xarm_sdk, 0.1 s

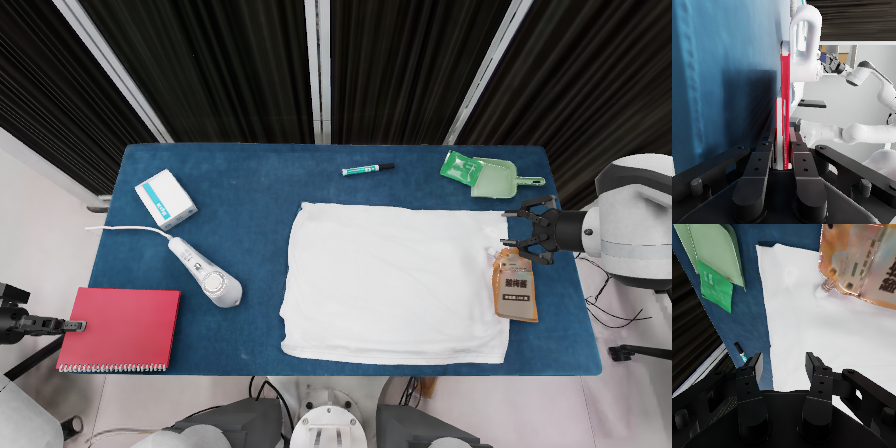R 484 -366 152, 33 54 -78, -92 -1 -39, 47. L 246 546 59, 5 -98 -20, 3 -20 98, 11. Camera 189 -5 858, 38 1 -93, 5 -100 1
right.set_servo_cartesian([484.4, -365.8, 152.5, -153.4, 29.4, -75.8])
right.set_gripper_position(467)
left.set_servo_cartesian([246.3, 545.9, 58.9, 101.7, 1.1, 3.2])
left.set_gripper_position(112)

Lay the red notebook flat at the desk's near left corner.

right.set_servo_cartesian([477.3, -367.4, 142.0, -163.5, 23.8, -89.4])
right.set_gripper_position(472)
left.set_servo_cartesian([252.0, 552.8, 48.8, 102.2, 0.2, 3.5])
left.set_gripper_position(4)
